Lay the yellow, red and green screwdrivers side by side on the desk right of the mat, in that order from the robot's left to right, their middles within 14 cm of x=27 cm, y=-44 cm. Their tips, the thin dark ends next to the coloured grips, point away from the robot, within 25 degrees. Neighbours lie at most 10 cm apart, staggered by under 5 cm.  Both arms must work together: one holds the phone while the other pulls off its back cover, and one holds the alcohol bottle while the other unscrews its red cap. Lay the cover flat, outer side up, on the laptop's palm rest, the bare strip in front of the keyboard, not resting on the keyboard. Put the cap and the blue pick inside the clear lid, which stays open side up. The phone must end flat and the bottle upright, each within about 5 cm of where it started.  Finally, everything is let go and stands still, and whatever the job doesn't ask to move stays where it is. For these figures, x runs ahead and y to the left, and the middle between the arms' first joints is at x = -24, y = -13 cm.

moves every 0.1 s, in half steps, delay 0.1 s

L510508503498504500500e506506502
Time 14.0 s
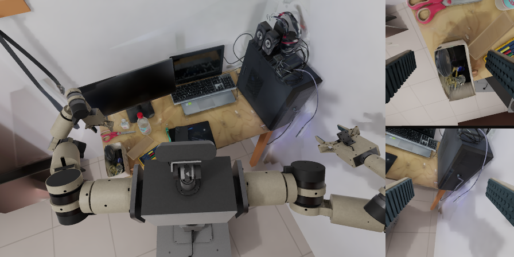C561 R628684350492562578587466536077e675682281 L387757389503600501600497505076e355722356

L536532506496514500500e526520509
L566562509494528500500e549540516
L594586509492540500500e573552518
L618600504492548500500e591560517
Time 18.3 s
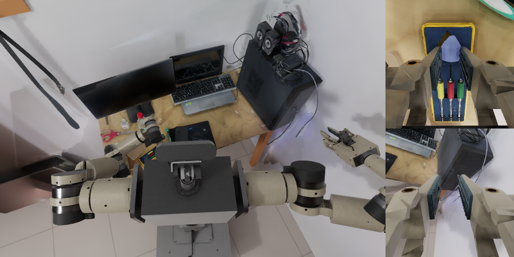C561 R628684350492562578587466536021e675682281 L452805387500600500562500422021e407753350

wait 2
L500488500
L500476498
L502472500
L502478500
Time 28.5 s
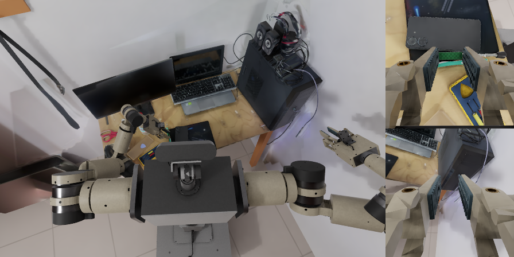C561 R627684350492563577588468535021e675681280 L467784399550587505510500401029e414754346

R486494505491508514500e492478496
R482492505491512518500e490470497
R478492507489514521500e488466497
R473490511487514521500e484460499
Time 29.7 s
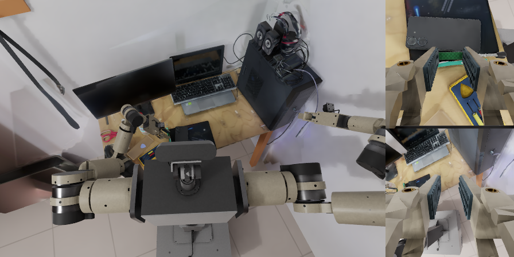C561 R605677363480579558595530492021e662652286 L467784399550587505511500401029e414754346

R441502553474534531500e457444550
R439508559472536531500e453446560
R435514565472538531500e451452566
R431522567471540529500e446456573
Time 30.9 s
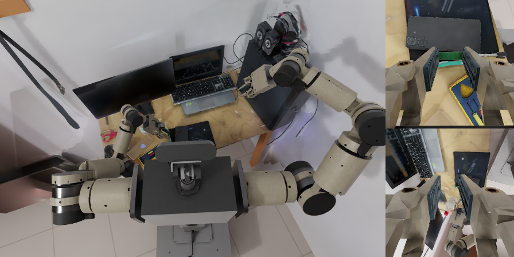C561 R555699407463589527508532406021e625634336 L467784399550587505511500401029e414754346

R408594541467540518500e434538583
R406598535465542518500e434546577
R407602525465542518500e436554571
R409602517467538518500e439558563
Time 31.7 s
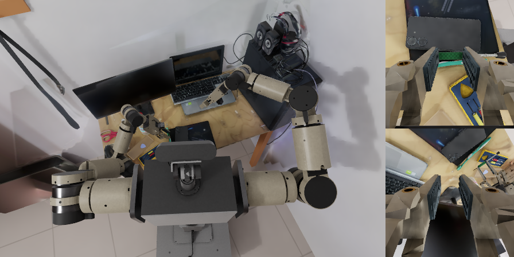C561 R513741418449585509445475420021e598657365 L467784399550587505511500401029e414754346

R419590478467532512500e447568527
R421582472467530512500e451566520
R428576468470528508500e453564516
R432570467472528509500e457560510
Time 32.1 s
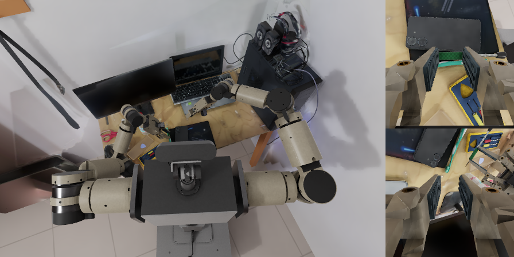C561 R495760413442581502431452446021e586672371 L467784399550587505511500401029e414754346

R436562465472526509500e462556504
R442554465474522507500e464552502
R448546465476520507500e470546498
R456540468478518507500e474538497
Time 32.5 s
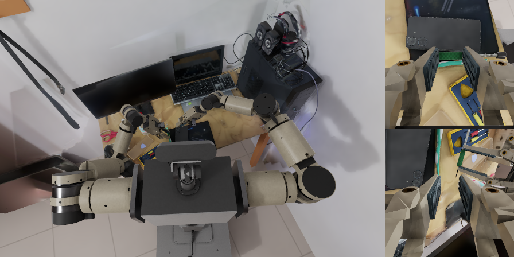C561 R481773406437577497426439472021e578684372 L467784399550587505511500401029e414754346

R461534470482514505500e478534497
R467528474486512503500e482528497
R473520481488510503500e486520495
R483514485492506504500e490514497
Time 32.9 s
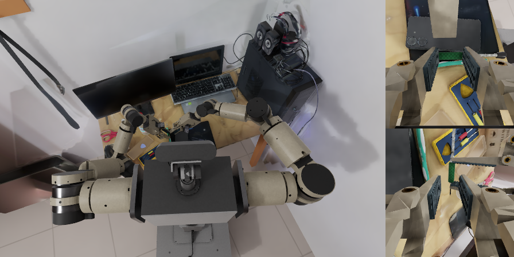C561 R473780400433574494427433488021e573691371 L467784399550587505511500401029e414754346

R490508492496504502500e496506500
R498502498e498502500
hold
hold
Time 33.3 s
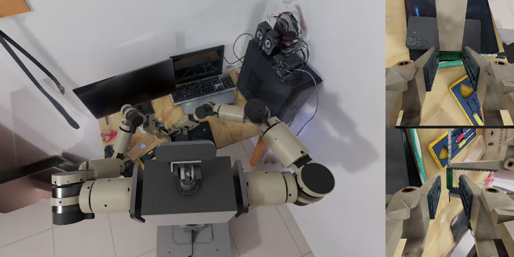C561 R471781399432573494427432492021e571693371 L467784399550587505511500401029e414754346

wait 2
R490510499e488514495
R474528499e469538486
R472532495e467542484
R486516493e484520491
R496502498
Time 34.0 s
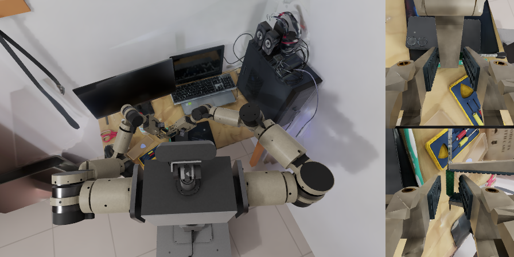C561 R467786399432573494427432492021e567698369 L467784399550587505511500401029e414754346

hold
hold
hold
R500500500500500500487
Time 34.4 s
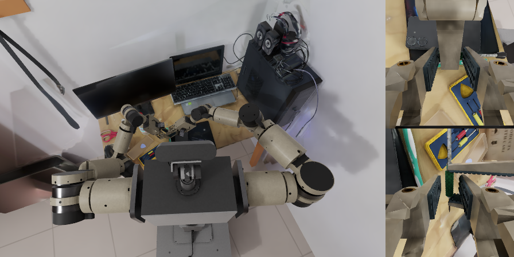C561 R467786399432573494427432492021e567698369 L467784399550587505511500401029e414754346

R500500500500500500487
R500500500500500500493
hold
hold
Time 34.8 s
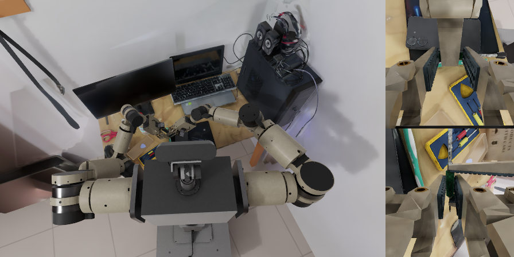C561 R467786399432573494427432492010e567698369 L467784399550587505511500401029e414754346

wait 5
L500500500500500500514
L500500500500500500509
L500500500500500500506
hold
hold
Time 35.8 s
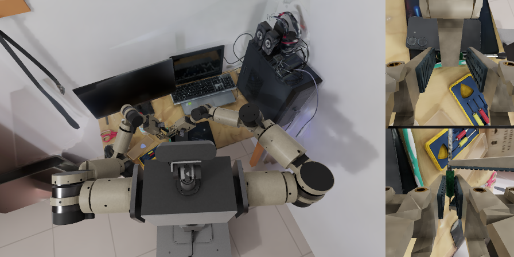C561 R467786399432573494427432492010e567698369 L467784399550587505511500401037e413754346

hold
L494490498
L488480497
L492484502e471494515
L498494502e471498513
L496500502
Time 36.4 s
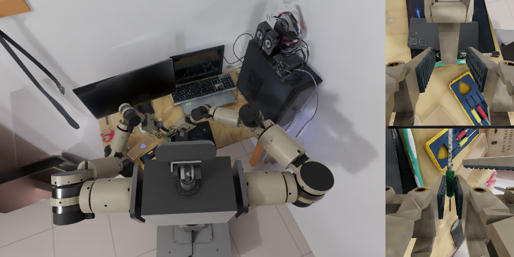C561 R467786399432573494427432492010e567698369 L466781399550587505511500401037e411753348

hold
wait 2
R524510507500500494500e508500504
R585534530503498480500e529498515
R661558556504496462500e555494527
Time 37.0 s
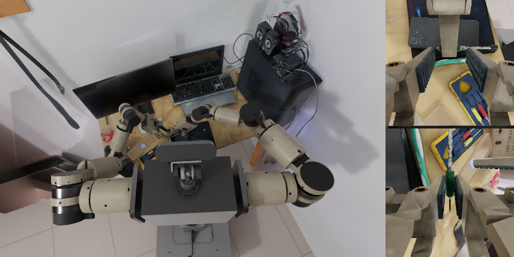C561 R472788400436577493424436492010e570698370 L466781399550587505510500401037e410753348

R725566573505500448500e574490532
R764556581507504442500e588484532
R779536574507506440500e593482527
R763514561505510444500e585484518
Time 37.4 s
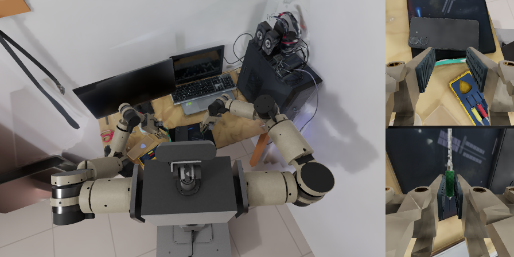C561 R525801416473596497404472490010e585695376 L466781399550587505510500401037e410753348

R710500545504510456500e568488509
R625496522503506474500e540492504
R544496506500502492500e514496501
R506498502
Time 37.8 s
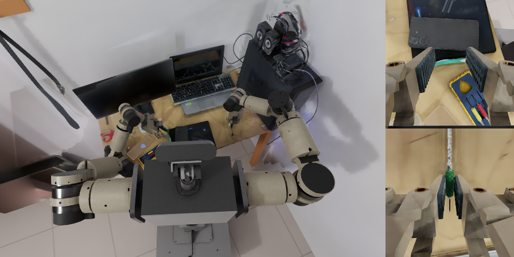C561 R562802423500600500400500495010e598693378 L466781399550587505510500401037e410753348

hold
hold
hold
R500510500
R500520500
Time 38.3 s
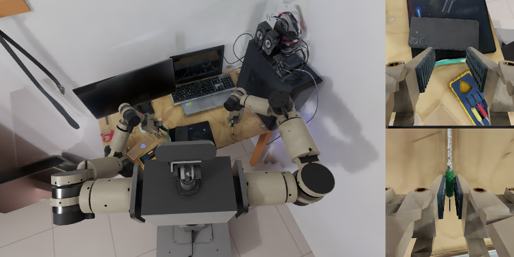C561 R563802424500600500400500495010e598693379 L466781399550587505510500401037e410753348

R500522498
R500518500
R500514500
R500512500
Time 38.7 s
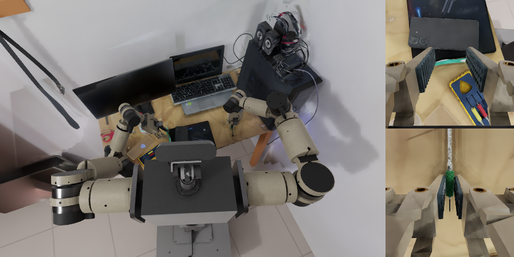C561 R563806424500600500400500495010e597696379 L466781399550587505510500401037e410753348

R502510500
R500504500500500500511
R500500500500500500511
R500500500500500500508
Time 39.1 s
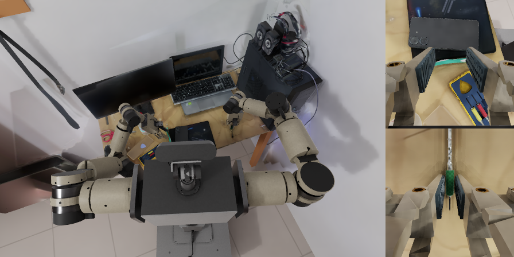C561 R563808424500600500400500495015e597697379 L466781399550587505510500401037e410753348

hold
hold
hold
hold
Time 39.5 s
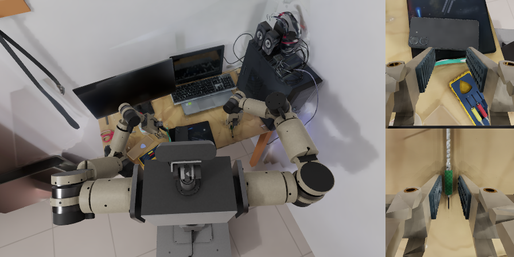C561 R563808424500600500400500495019e597697379 L466781399550587505510500401037e410753348

R500488500
R500476500
R500474500
R500474500
R500478502
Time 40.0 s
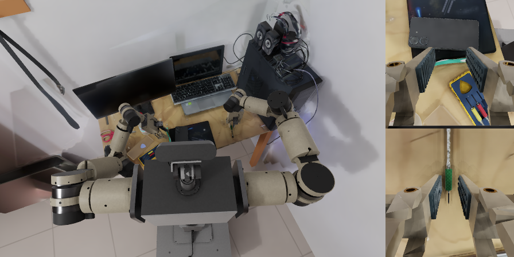C561 R563803423500600500400500495019e598694379 L466781399550587505510500401037e410753348

R500490502
hold
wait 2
L496506494502506504500e496502500
L483522481509522514500e490504499
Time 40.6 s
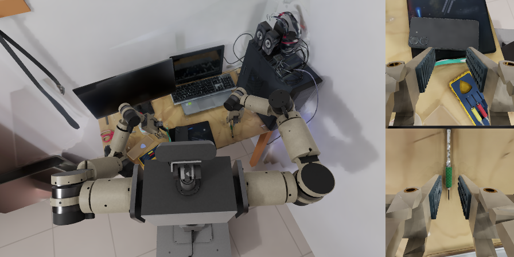C561 R563801424500600500400500495019e598692378 L466781398549587505510500400037e409753348

L468538466515542525500e484508497
L456550456518556533500e478510497
L446556449518566537500e472512495
L439556445514572539500e472512495
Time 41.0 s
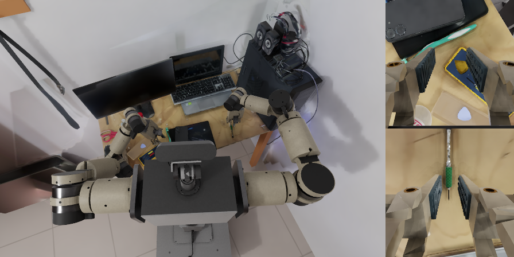C561 R563801424500600500400500495019e598692378 L458790390531595502472511405037e406755348

L437550447512570539500e474512493
L442540453506562532500e478510493
L454530464503548524500e482508495
L473518479501528514500e488506495
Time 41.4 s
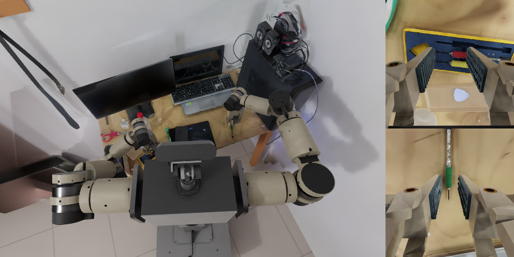C561 R563801424500600500400500495019e598692378 L445800379504600500427503431037e401757347

L492506492500510506500e498502498
hold
hold
hold
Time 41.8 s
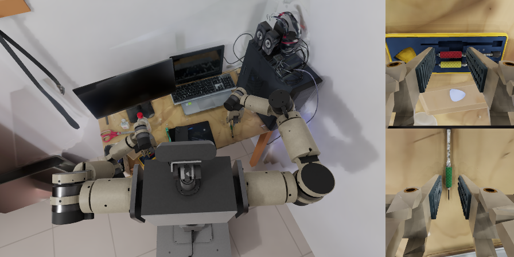C561 R563801424500600500400500495019e598692378 L442802377500600500422500438037e400758346

hold
L498506500
L498510500
L498512500
L500510500
L500508500
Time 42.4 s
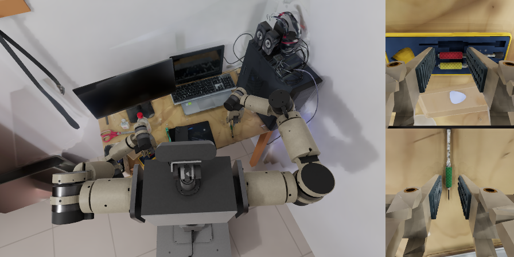C561 R563801424500600500400500495019e598692378 L442804377500600500422500437037e399758346

L498508500
L498506500e509510486
L500504500500502500464e511510489
L502502498500502498464
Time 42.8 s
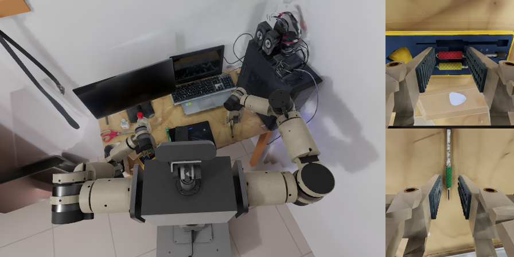C561 R563801424500600500400500495019e598692378 L442805378500600500422500438033e400759344

L500500498500500500473
L500500498500500500473
L500500500500500500473
L500488500
L500476500
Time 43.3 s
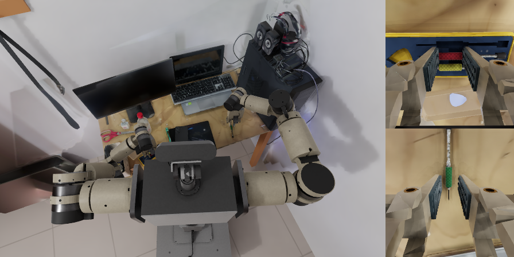C561 R563801424500600500400500495019e598692378 L442805377500600500422500438028e400760344

L502480500
L502492500
hold
hold
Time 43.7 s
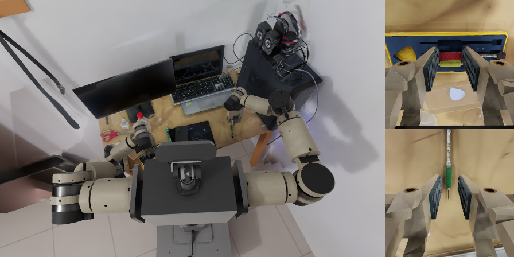C561 R563801424500600500400500495019e598692378 L442802377500600500422500438028e401758345

hold
L506498504500494496490e502500500
L523488517499476488490e510498503
L544476532497456478490e520494503
L560466545496440468490e526492503
L565460553490430463490e530490504
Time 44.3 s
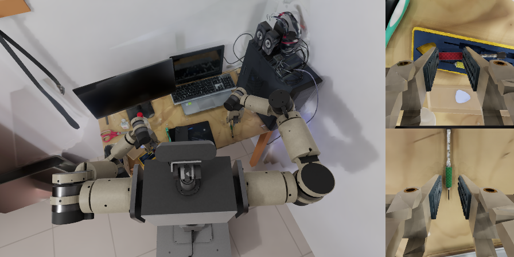C561 R563801424500600500400500495019e598692378 L449798383513599500441508420028e404757346

L565454555484430461490e534488504
L561452553482434461490e532488502
L552456547482442465490e528490499
L538464536483456473490e522492499
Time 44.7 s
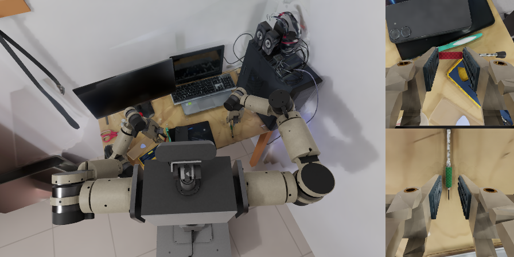C561 R563801424500600500400500495019e598692378 L463788395541591503493507400028e411755346

L521478521491474484490e514494499
L508492506498492494490e506500498
hold
hold
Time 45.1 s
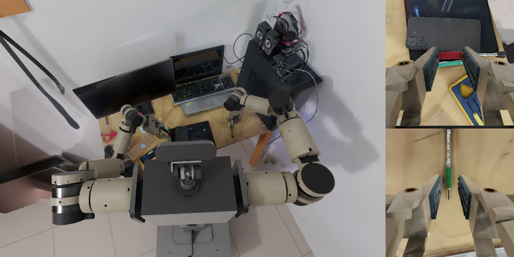C561 R563801424500600500400500495019e598693378 L467784399550586506510501401028e414754346

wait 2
R456504494500498508500e492506500
R343506472500492532500e470524496
R225492440499490560500e450540493
R166454411494492574500e435550487
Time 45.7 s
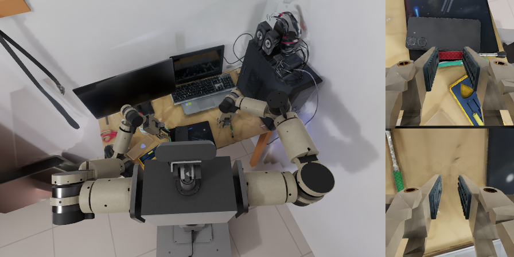C561 R537801419481598500402481491019e593696378 L467784399550586505510500401028e414754346

R177414398490494576500e431548480
R240396409489498566500e443538481
R347422442492500540500e465524486
R447470477497500514500e488508495
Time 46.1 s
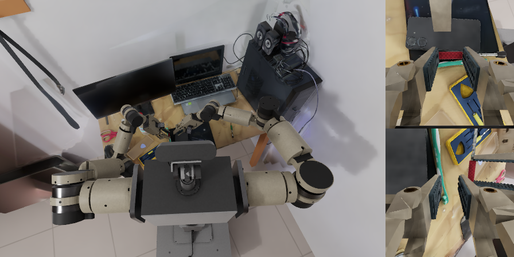C561 R475783401435576494425435492019e581705375 L467784399550586505510501401028e414754346

R494496496
hold
hold
hold
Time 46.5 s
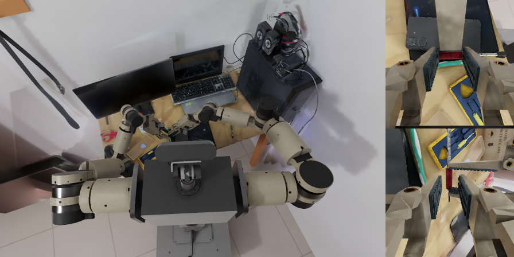C561 R471781399432573493427432492019e579706374 L467784399550586505510501401028e414754346

R490510501e486510493
R474530499e463524482
R472532495e461522480
R486514495e482510491
R496502496
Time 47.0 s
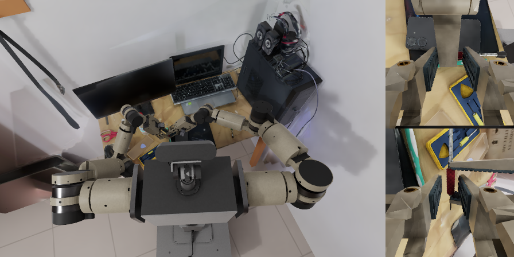C561 R467786399433574494427432492019e574709371 L467784399550586505510501401028e414754346

hold
hold
hold
R502500500498500500489
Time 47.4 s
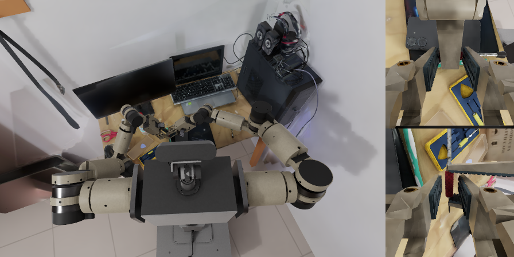C561 R467786398432573493427432492019e573710371 L467784399550586505510501401028e414754346

R500500500500500500489
R498500500500500500493
hold
hold
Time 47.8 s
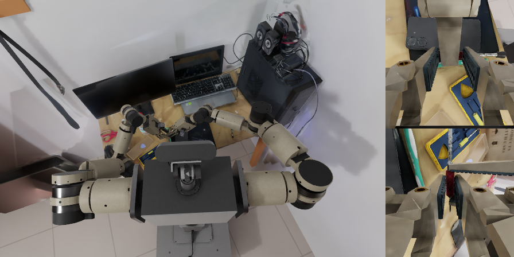C561 R467786399433574493427432492010e573710371 L467784399550586506510501401028e414754346

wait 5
L500500500500500500514
L500500500500500500509
L500500500500500500506
hold
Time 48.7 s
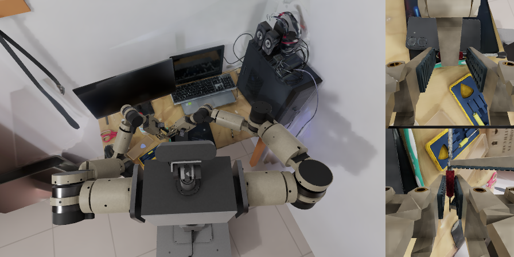C561 R467786399433574493427432492010e573710371 L467784399550586506510501401037e414754346

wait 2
L494490500
L488480499
L492484500e471494517
L496494500e471496513
